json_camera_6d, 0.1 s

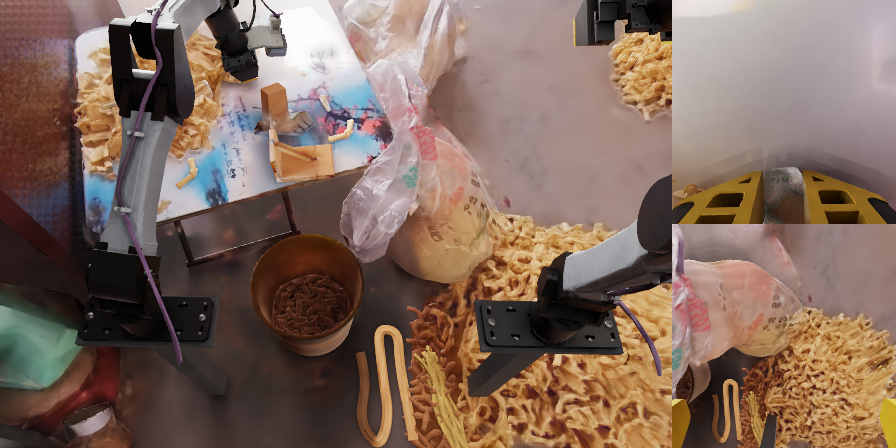R 372 -241 603, 4 1 100, 100 -1 -4, 93. L -184 -327 1017, 19 33 93, 23 90 -37, 15. Camera 718, -1 -51 -86
{"right": {"position": [0.372, -0.241, 0.603], "rotation": [-0.014, -1.000, 0.014, 0.999, -0.014, -0.036], "gripper": 0.093}, "left": {"position": [-0.184, -0.327, 1.017], "rotation": [0.955, -0.280, -0.093, 0.228, 0.901, -0.368], "gripper": 0.015}}

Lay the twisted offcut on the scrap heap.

{"right": {"position": [0.372, -0.241, 0.603], "rotation": [-0.013, -1.000, 0.014, 0.999, -0.014, -0.036], "gripper": 0.093}, "left": {"position": [-0.176, -0.328, 0.997], "rotation": [0.953, -0.286, -0.095, 0.237, 0.906, -0.350], "gripper": 0.000}}
